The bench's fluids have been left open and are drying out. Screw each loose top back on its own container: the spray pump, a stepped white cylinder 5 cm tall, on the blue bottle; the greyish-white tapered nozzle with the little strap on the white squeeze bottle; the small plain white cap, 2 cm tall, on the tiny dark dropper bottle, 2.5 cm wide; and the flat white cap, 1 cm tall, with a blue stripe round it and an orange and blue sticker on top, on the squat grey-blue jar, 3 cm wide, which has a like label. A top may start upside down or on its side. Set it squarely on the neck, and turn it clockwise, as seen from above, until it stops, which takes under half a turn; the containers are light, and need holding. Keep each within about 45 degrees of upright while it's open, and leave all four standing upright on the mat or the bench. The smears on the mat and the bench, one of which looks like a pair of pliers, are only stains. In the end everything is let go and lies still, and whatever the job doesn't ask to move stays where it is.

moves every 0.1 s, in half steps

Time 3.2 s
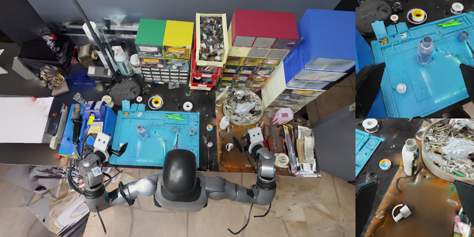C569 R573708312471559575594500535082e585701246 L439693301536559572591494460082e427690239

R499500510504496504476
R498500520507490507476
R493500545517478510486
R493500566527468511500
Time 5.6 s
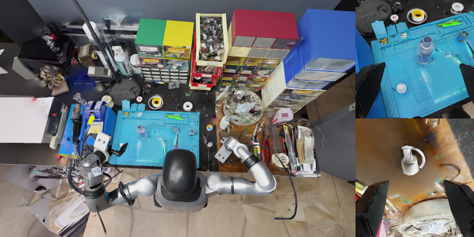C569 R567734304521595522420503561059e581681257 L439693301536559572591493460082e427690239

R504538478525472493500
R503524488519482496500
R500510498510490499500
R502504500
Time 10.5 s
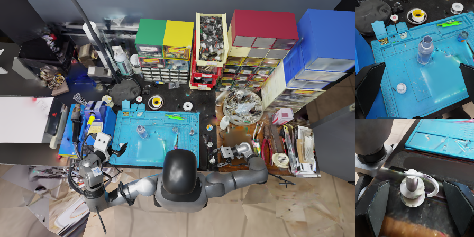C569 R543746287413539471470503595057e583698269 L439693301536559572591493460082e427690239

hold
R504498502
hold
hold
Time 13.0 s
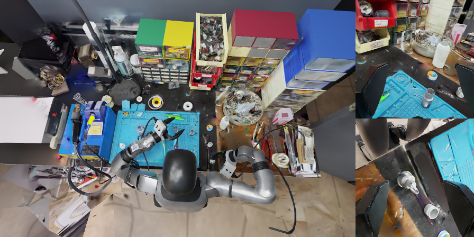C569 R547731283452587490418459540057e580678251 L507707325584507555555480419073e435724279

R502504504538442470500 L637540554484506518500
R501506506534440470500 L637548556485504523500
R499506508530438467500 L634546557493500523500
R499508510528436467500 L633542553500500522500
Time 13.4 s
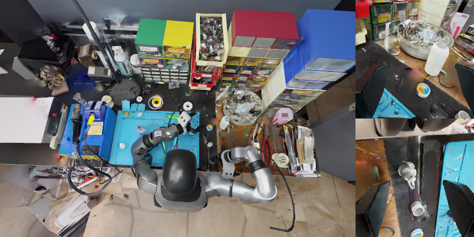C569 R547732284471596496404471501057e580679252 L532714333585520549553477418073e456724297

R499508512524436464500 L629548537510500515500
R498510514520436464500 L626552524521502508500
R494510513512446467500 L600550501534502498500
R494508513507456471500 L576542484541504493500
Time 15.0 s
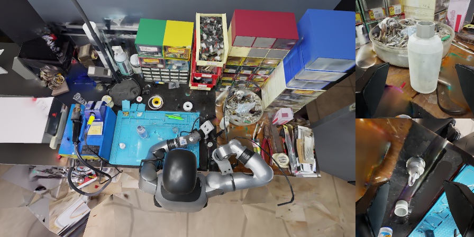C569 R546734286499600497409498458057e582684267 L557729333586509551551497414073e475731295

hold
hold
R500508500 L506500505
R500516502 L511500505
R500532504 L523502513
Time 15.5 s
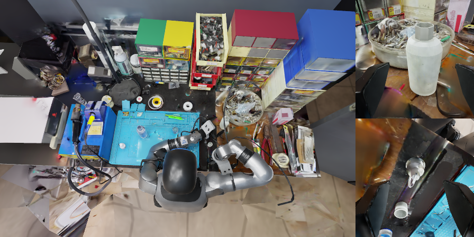C569 R546736286499600496409498458057e582685267 L558729333586510551551497414073e476731295

R497542506 L530502516
R497544506 L534504518
R499542508 L530508521
R501536506 L524510521
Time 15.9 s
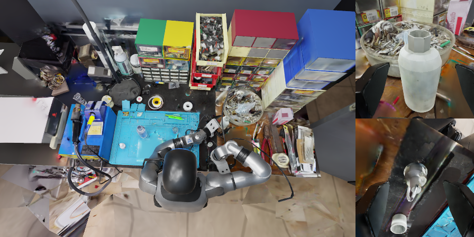C569 R546743287499600496409497458057e582688270 L564729335586509551551497414073e482729295

R501532506 L520510520
R502522504 L512510515500500500487
R500514502 L509508511500500500487
R500506502502498500460 L503504506500500500461
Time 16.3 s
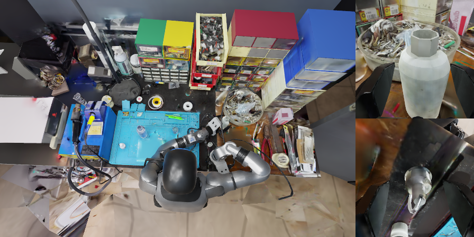C569 R546747288499600497409498459051e582690270 L567730338585510551552497414054e486727295

R500504500502498500460 L502502502502500500467
R500502500502498500465 L500500500502500500480
R502502500502500500484 L500500500502500500483
R500500498502500500484 L500500498500500500483
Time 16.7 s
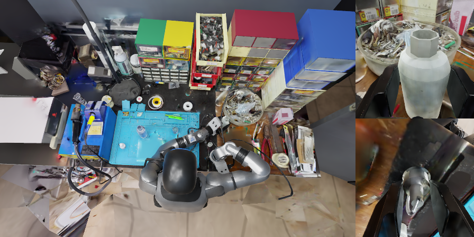C569 R546748288498600497409497458026e582690270 L567730338585510551552497414045e486727295

R502500498500500500484 L500500498500500500483
R501484506506494501490 L500494498
R502470514512490503490 L498486500
R499458528523478511490 L486472500500504502490
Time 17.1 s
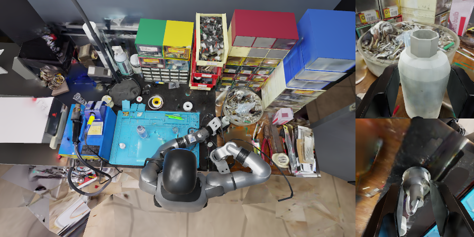C569 R545745289496600501411497454026e582689269 L567729338586509551551498414045e485727295

R496454538530468516490 L473460503502506502490
R497458546535464514490 L464456498503516506490
R497462544533464512490 L458458495505524511490
R497466544531466510490 L455462493506530515490
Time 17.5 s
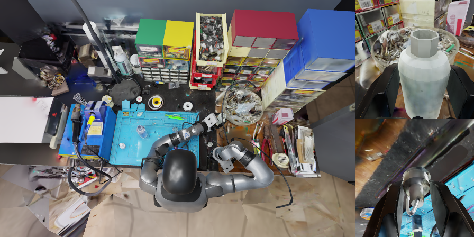C569 R544738295484597516423497437026e582685265 L559723339589512544544505410045e478723300

R499464548531466508490 L452468495506532517490
R492462553534462506490 L452480495504532519490
R489458559536458506490 L450488494504532519490
R480450572534450502490 L446498498502530516490
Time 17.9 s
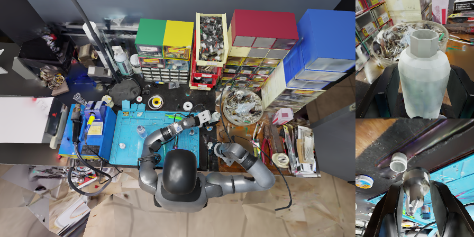C569 R541733302472593526440504420026e582684264 L551720338594522526524512404045e469718303

R472442585533446496490 L446504498502528516490
R466440587519454490490e479524596 L446510500502526516490
R481448580508472485490e462450566 L443512504504526517490
R489468559494486485490 L443512506504526517490
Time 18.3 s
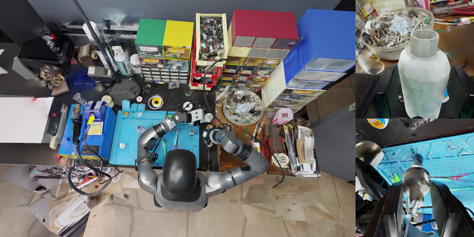C569 R533720316467589530467519408026e578684276 L542723336594532509505515401045e463714304

R497490540483496488490 L445512506504526517490
R499494542477504493490 L447512506504524519490
R490474553480504498490 L449512508502524518490
R492462568489508505490 L457508507502520518490
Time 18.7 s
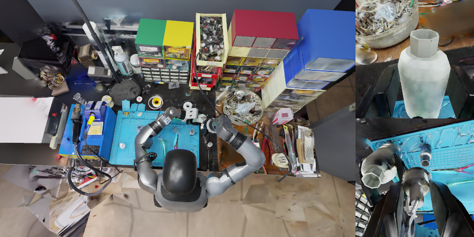C569 R530715323469593521469511405026e570672281 L534726336590542494486516402045e461711304

R500458572497512512490 L467504508500518516490
R503468563505512513490 L479500508501512512490
R500478550509508511490 L485498510499506506490
R499488528507504507490 L491496507
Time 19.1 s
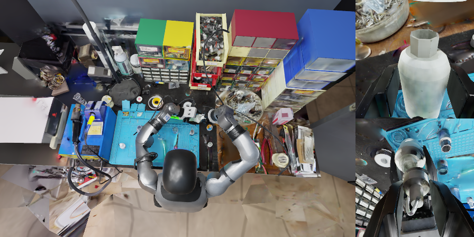C569 R530711332464590522463508408026e566670283 L531727336586549487477515404045e463709305

R496492514e492490501 L495494508
R495492508e492488497 L497492508
R497494506 L497490508
R499496506 L497492506
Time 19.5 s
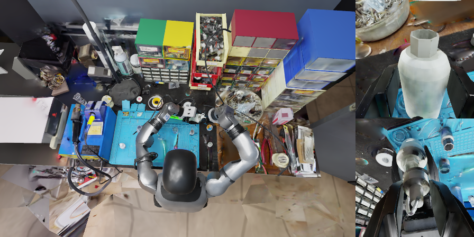C569 R530712333463590523462507408026e565669283 L530727336586549487477515404045e463708305

R497492506 L498494504
R497492506 L498496504
R498494504
R498496502
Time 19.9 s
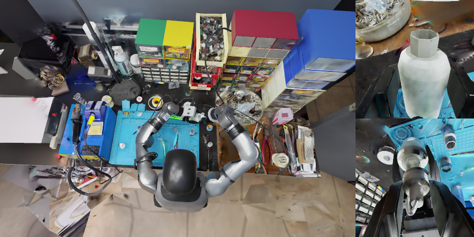C569 R530711334463590524462509408026e565669284 L530727337586549487477515404045e463708305

hold
hold
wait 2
R500506502
R497512506
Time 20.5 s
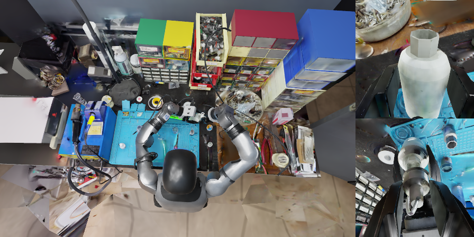C569 R530711334463590524462510408026e565669284 L530727337586549488478515404045e463708305

R497516508
R497520508
R499512506e492492501
R500508502e492490499
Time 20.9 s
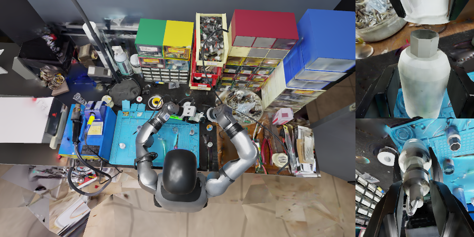C569 R529713335463590524463510408026e564669285 L530727337586549488478515404045e463708305

R502504500
R504506500
hold
hold
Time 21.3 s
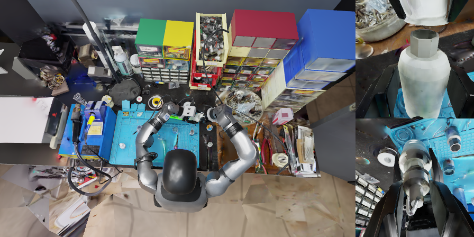C569 R529713335463590524462509408026e563668284 L530727337586549488478515404045e463708305

hold
hold
R500506500498500498505
R498510502
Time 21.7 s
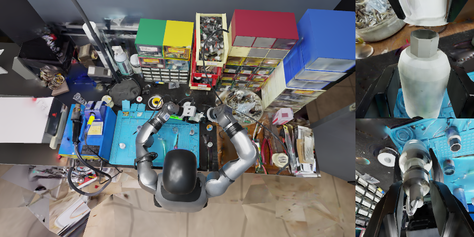C569 R529714335464590524463509408026e563668284 L530727337586549488478515404045e463708305

R496516504
R495520506
R493524505e487496507
R489524507e485494508
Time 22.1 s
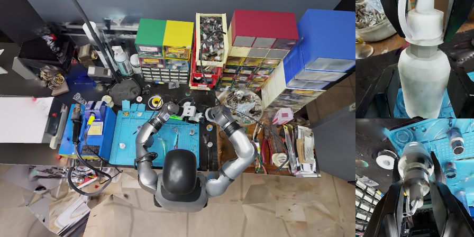C569 R528717336464590524463510408026e562668286 L530727337586549488478515404045e463708305

R491526505
R493522505
R496516502491512505500 L502498498
R498512500485524506500 L507496495
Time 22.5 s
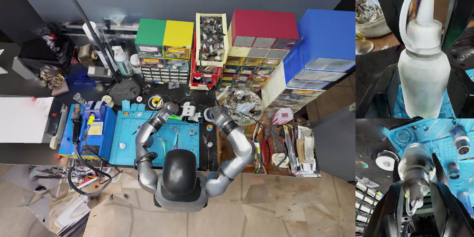C569 R527719337464590524459508409026e560668287 L529728337586550489479514403045e462708305

R500510498474552513500 L507494495
R500508498467572520500 L507494495
R500508496463580524500 L507494493
R500508496463578524500 L505494494
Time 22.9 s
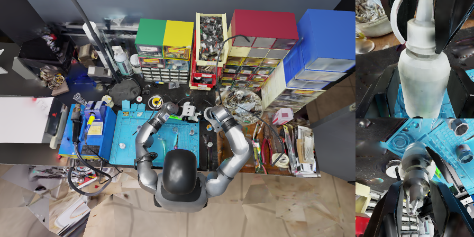C569 R527719338464590524427489433026e558668289 L529728338586550489479515403045e462708305

R498508496467570520500 L505494494
R498508496470562519500 L502494496
R498508496472556517500 L502496496
R498508498474552517500
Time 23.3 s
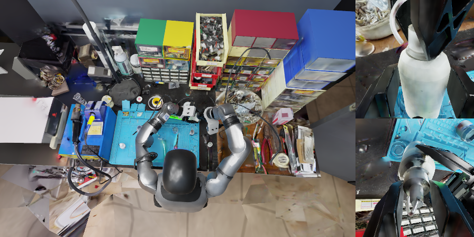C569 R528719338464590524410473467026e557668290 L529727337586549489479515403045e462708305

R498506498476552515500
R498506498476552515500
R498506500474560519500
R498506500471568521500
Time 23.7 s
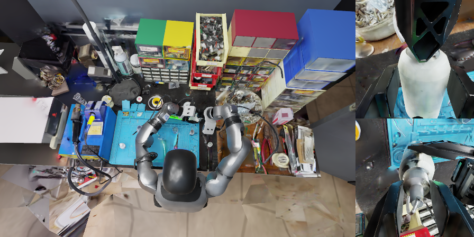C569 R528720338465591523407463501026e556668289 L530727337586549488478515404045e462708305

R498506500465580524500e523506491
R500506500463588528500e534510488
R496504498460592530500
R498506498461590526500
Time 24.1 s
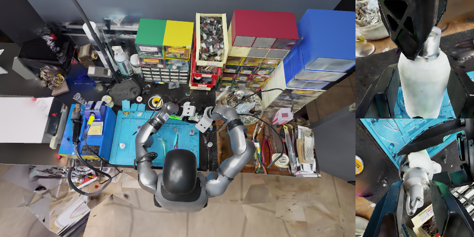C569 R528720338464591523426458552026e560668287 L529727337586549489479515403045e462708305

R498506498469570523500
R500506498478552518500e521512494
R502502496487528511500e523516497
R502494498493514505500
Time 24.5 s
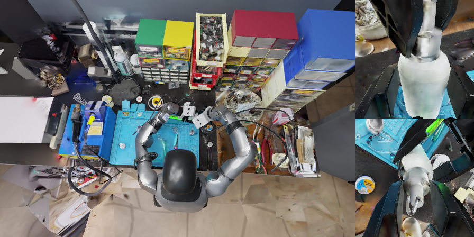C569 R528720337464590522447460575026e562668286 L529727337586549488479515403045e462708305

R502496498498504502528
R500498500500500502528
R498498502502500504519 L498504502
L491510509498494504490
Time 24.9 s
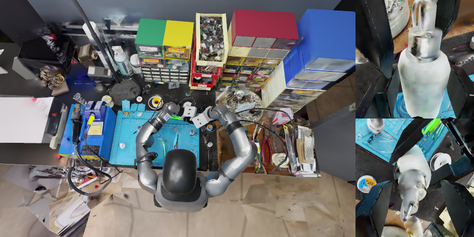C569 R528720337464591522448461576053e562668286 L531725336587548486476517404045e463708305

L493510507498496504490
L493510507
L493508505
L496506502
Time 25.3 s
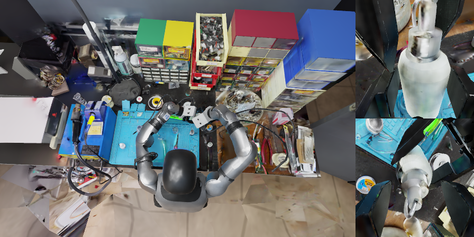C569 R528720337463590522448460576053e562668286 L530726337587549487477515404045e463708305

L498504500
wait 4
R502498498507484495500
R502496498513468489500
R502496500526440483500
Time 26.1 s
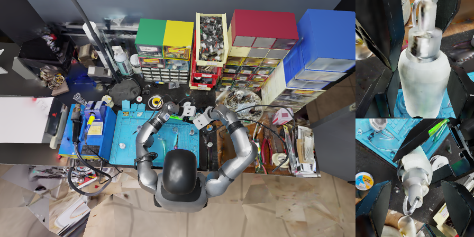C569 R528719337463590522438458567053e562669286 L530726337586549487477515404045e463708305

R500494500533420478500
R498496500537406474500
R496496498539404472500e495524524
R494498495535412474500e494524521
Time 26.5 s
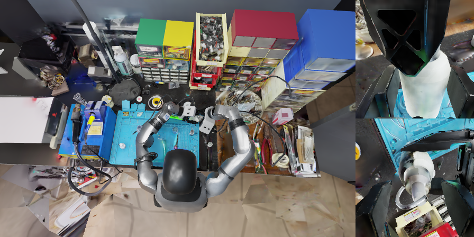C569 R528720337463590522410459517053e562672289 L530726337586549487477515404045e463708305

R496494498533420478500
R498490502529434479500
R496496498524442483500
R496496498522450484500
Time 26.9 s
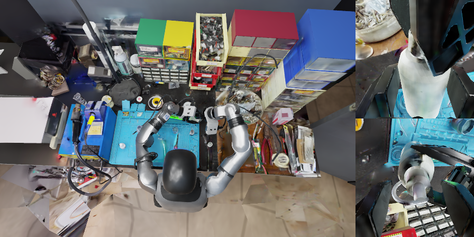C569 R528719337463590522408468475053e561676292 L530726337586549487477515404045e463708305

R496496500522452484500
R496496500520456486500
R496496500518458486500
R496496500518460486500
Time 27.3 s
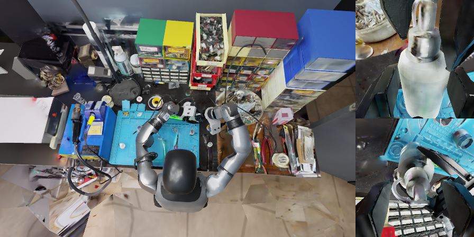C569 R528719337462590522416477451053e562678293 L530726337586549487477515404045e463708305

R496496502520460486500
R496498502524450483500e505484489
R498498502528440481500e508478483
R506504503531432475500
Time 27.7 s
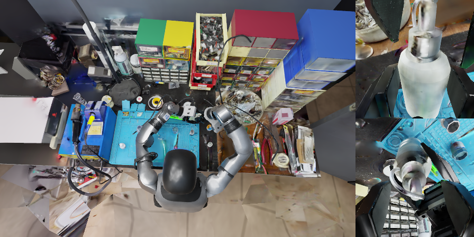C569 R527718336462590522434490426053e563676291 L530726337586549487477515404045e463708305

R504512500531428475500
R500508502527440479500
R498504502520454484500
R498502500511476491495
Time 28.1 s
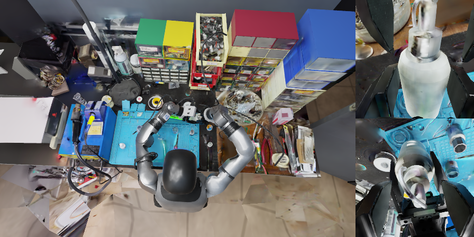C569 R527719336463590522460506408052e564675289 L530726337586549487477515404045e463708305

R502504500505490494495
R502502500502496498490
R500500500502498498490
R498498502502498498490
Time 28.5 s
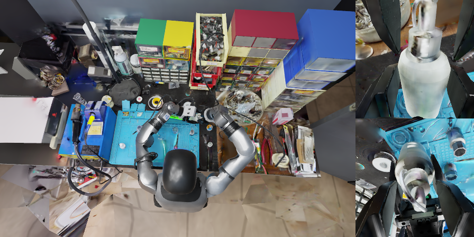C569 R527720336463590522462507408040e564674289 L530726336586549487477515404045e463708305

R500498502502498498490
R500498500502498498490
R498498500500498498490
R498500498500498500490
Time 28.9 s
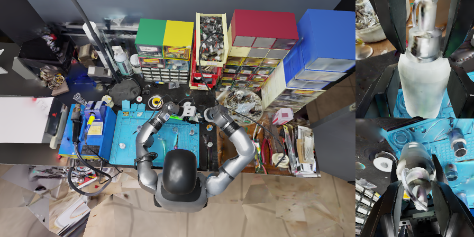C569 R527719336464590523463508408028e564674289 L530727336586549487477515404045e463708305

R500500500500500500490
R498500500500500500490
R498500500500500500495
R500500500500500500495
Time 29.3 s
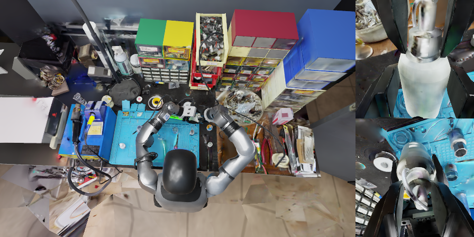C569 R527719336464590523463508408026e564674289 L530727336586549487477515404045e463708305

R498504502496510504495
R496508502491518505505
R498508504480548514500
R500506502470570519500
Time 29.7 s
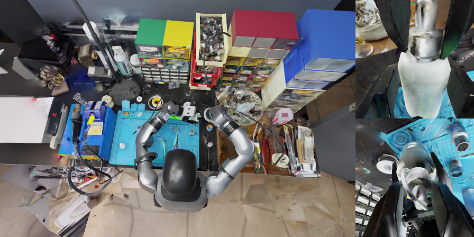C569 R527720337464590524448502415026e563674290 L530727337586550488478515404045e463708305

R500504500465580522500e480498514
R502502498465576522500e483498510 L502496496
R502504496469568521500 L504496498
R502504498472560519500 L504496500
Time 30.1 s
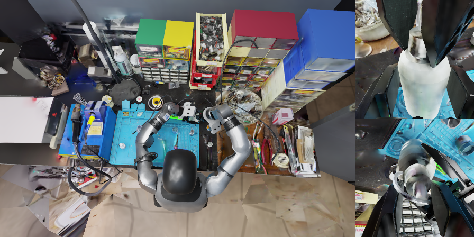C569 R527720338464590524418482445027e560674292 L530727336586550487476515404045e463708305

R502504498474554515500 L502496502
R502506498476550515500 L500496502
R503506494476548513500 L500496504
R501508494476548515500 L500498504
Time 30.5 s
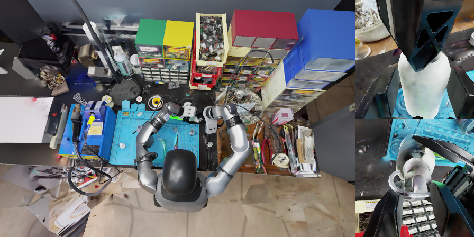C569 R527719339465590526408471474025e560674292 L530727336586550486476515404045e463708305

R501508492478540514500 L500498504
R501508490481528512500 L500498504
R501504488487514507505 L500498504
R502500484490504503500 L500498504
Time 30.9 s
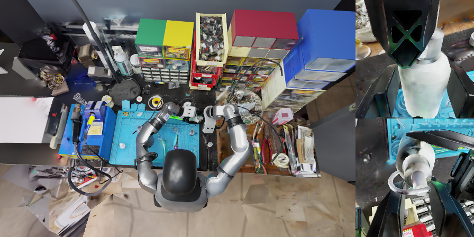C569 R528719340465590527406465493022e560673291 L530727336586549486476515404045e463708305

R500500484492498501532
R500502484492496501532
R504508486492498499521 L496502504
R499508488494498501506 L496504502
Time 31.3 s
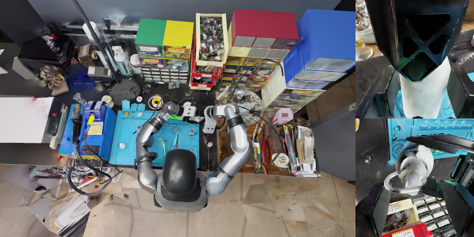C569 R528718339465590525406466493052e560672291 L530726337586549487477516404045e463708305

R497506490494498501500 L498504498
R497504490496498502500 L500502496
L503504488
L503504488
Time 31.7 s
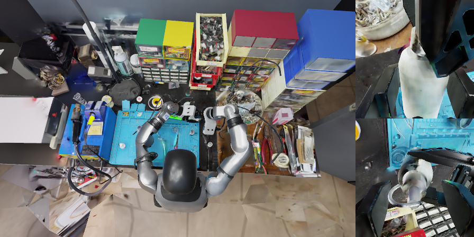C569 R528719337464591522407465492054e560672291 L530726338586549489479516403045e463708305

R502498504 L503502490
L503502492
L502502496
hold
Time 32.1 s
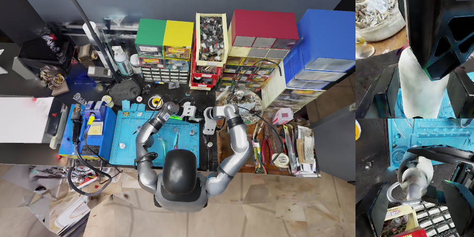C569 R528719337464591522407465492054e560672290 L530726337586549488478516404045e463708305

hold
hold
hold
R504488496
R509476493
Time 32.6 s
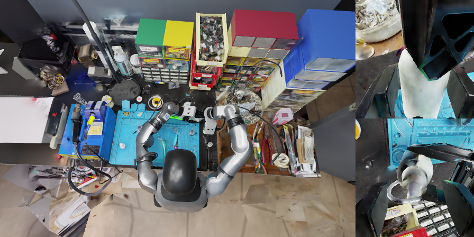C569 R528719337464591523407465493054e560672290 L530726337586549487477516404045e463708305

R518444486
R522420480
R520420482 L500502504498494498490
R516438484 L502500504499490494490
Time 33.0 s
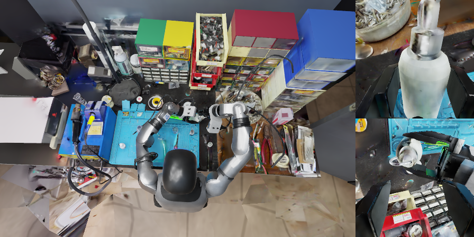C569 R531705335463590524407463493054e559668288 L530727337586549488478515404045e463709305

R507464489 L519496514496480481490
R507476493 L534490524496468467490
R507492495e499508508 L554486536491458459490
R502494496e503510506 L565482546489452454490
